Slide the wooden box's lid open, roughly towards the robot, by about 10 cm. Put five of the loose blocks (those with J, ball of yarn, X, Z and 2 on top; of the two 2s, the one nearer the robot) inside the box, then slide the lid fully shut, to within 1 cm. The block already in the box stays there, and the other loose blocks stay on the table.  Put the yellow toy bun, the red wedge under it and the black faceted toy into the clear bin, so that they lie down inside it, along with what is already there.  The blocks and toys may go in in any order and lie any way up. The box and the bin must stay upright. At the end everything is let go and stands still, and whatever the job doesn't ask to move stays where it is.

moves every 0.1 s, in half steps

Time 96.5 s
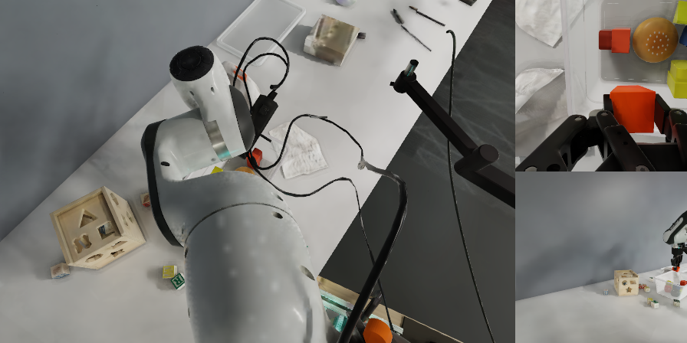C567 R482674344509599515450517415041e508570225

R505600504491500501490
R504598511
R501586518
R500576520
R498568519
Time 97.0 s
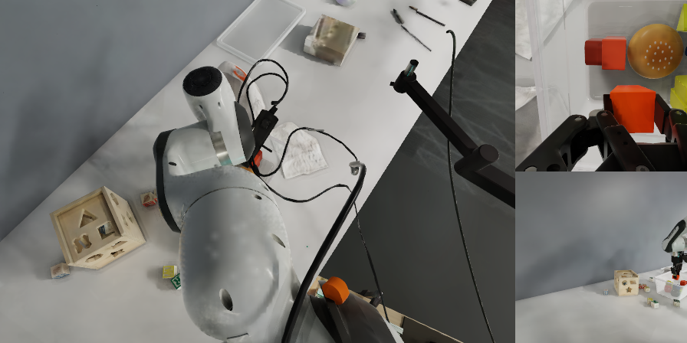C567 R483690343509599509449513415041e503575231

R498566519
R499560517
R502558516
R500542515504498502514
R501530513504498502510
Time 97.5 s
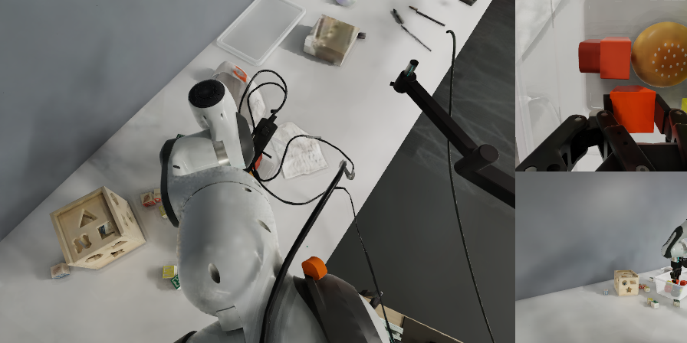C567 R484699344509599509450512415044e501579235

R498516514506500502510
R498508514
R496490514
R495474511
R496448505
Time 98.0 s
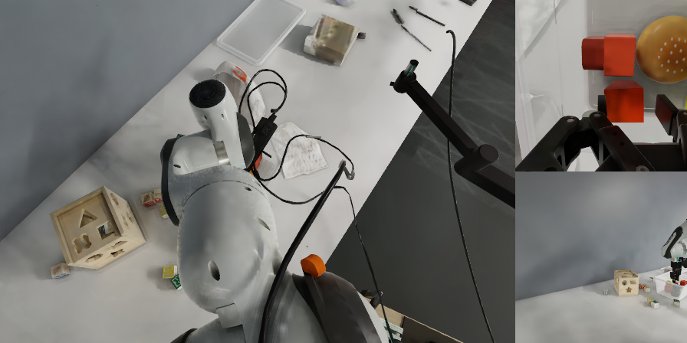C567 R483699345508599511450513415051e501579235

R496422498
R499402491501500498536
R503388484499500497536
R505370478500500496534
R504358476500502496525
